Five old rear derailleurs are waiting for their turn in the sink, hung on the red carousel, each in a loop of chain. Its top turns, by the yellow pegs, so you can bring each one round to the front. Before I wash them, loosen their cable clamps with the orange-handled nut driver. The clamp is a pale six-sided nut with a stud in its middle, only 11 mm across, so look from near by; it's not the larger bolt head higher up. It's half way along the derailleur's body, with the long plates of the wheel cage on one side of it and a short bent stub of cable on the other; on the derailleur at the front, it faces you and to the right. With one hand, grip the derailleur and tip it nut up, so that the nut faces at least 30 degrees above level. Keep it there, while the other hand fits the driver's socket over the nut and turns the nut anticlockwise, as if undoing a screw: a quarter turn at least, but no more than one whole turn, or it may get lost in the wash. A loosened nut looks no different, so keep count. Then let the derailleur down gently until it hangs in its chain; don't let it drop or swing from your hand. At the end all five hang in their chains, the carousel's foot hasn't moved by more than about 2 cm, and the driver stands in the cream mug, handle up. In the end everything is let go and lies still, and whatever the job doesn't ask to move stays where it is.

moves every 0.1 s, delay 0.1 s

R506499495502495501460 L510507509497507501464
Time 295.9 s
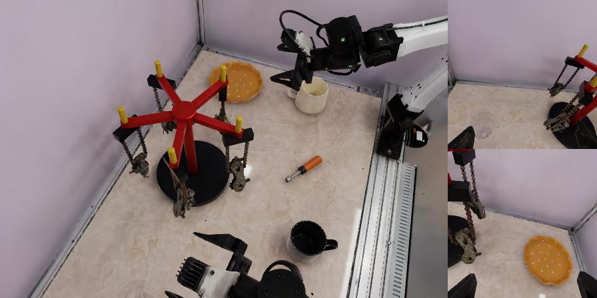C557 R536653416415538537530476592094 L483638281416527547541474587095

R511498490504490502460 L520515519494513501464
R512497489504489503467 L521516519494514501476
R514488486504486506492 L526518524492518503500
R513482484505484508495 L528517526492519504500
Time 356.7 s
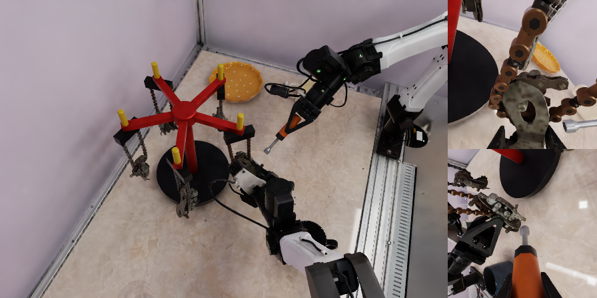C557 R544681382441570459533567567024 L516694359470532590568441543036

R488481500500501507490 L510495504504503496490
R488481500500501507490 L510495504504503497490
R489482500500501507490 L510495504503503497490
R490484500500501506490 L509495504503503498490
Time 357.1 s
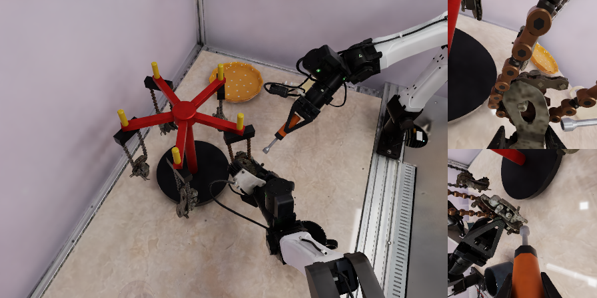C557 R543679382440569459531567567024 L517694360471531591566438542036

R493490500500500504490 L507495502502502498490
R497496501 L503496501
L501497500
L500497500
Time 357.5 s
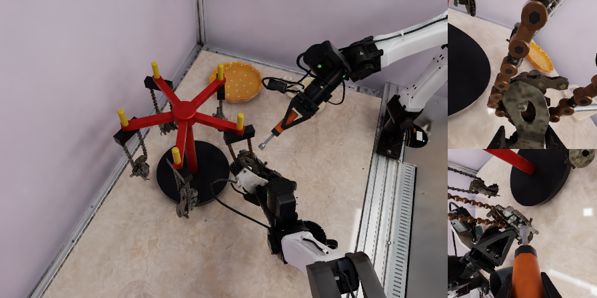C557 R540676382437566459528569567024 L519693360474530592566436540036

R501502501 L500497500
R501502501 L500498500
R501502501 L500497500
L500498500
L500497500
L500498500
L500498500
L500498500
R500502496501501500490 L500498500
R500502493 L500498500
R498502491502503500490
R498502489502504500490 L500498500
R497502492501504500490 L500498500
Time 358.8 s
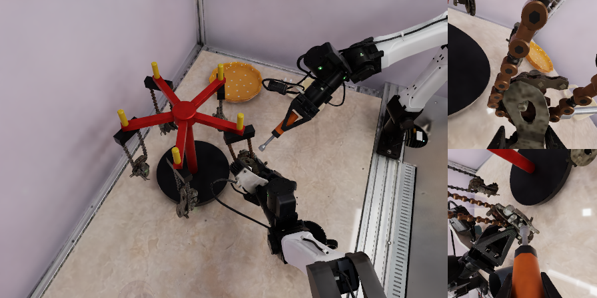C557 R540676380437566460528568568024 L519693360474530592566436540036

R495501495501504501490 L500498500
R494501497500503501490 L500498500
R495501497
R496501497
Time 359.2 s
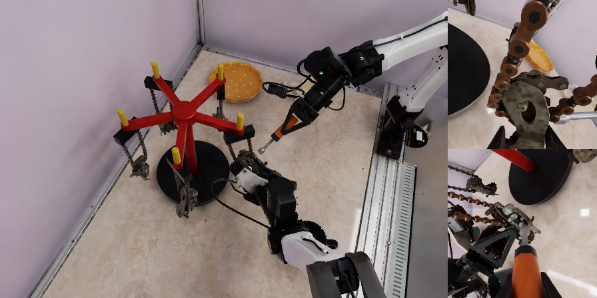C557 R540677379437567462530567568024 L519693361474530592566436540036

R497499497
R497498497
R498499497
R498499498 L499498500
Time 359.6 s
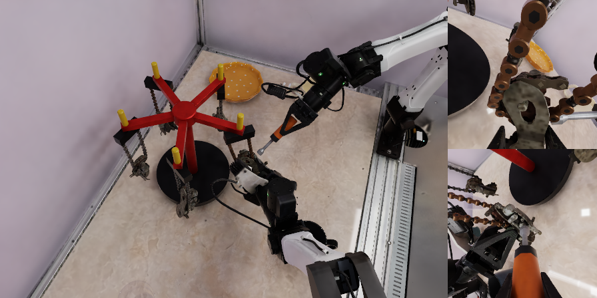C557 R539678378436567461530567568024 L519693361474530592566436540036

R499499498
hold
hold
hold
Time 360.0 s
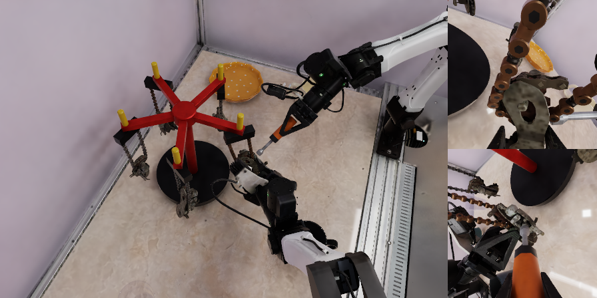C557 R539677378436566462530568567024 L519693361474530592566436540036

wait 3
R500502499500501499490
R499504499
R498505498494506495490
R497505499489511492490
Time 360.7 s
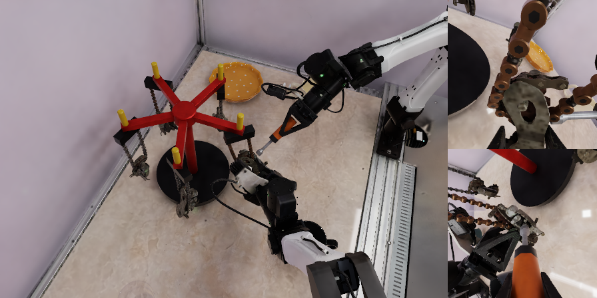C557 R539677377435566462531568567024 L519693360474530592566436540036

R496505499484515490490
R496504499482517489490
R496503498481518488490
R497504498480519487490
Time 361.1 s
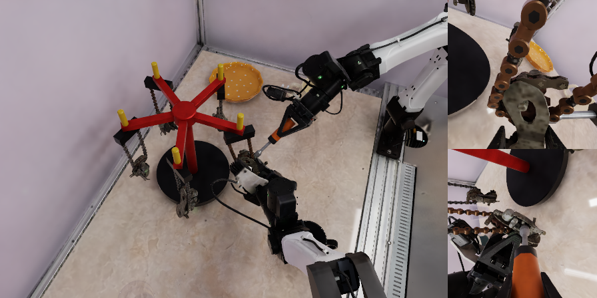C557 R538678377436566462542572555024 L519693360474530592566436540036

R498505499480519486490
R498504499479519486490
R498504499485514490490
R499504500490509493490
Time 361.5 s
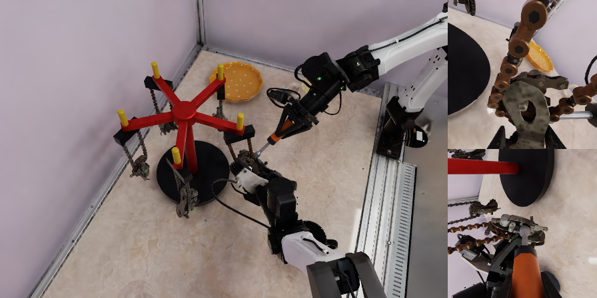C557 R537679377437566460559575530024 L519693360474530592566436540036

R500503500495505496490
R500503500498502497490
R500503500
R500503500
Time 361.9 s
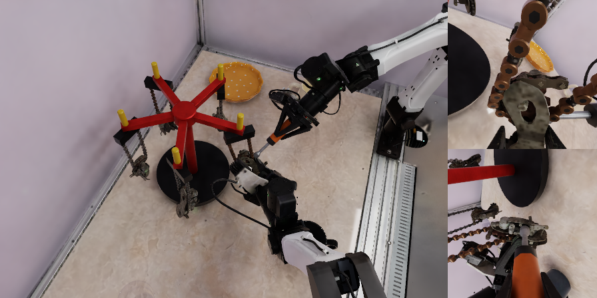C557 R537679377437566460564574522024 L519693360474530592565436540036

R500503500
R500503500
R500503500
R501503500
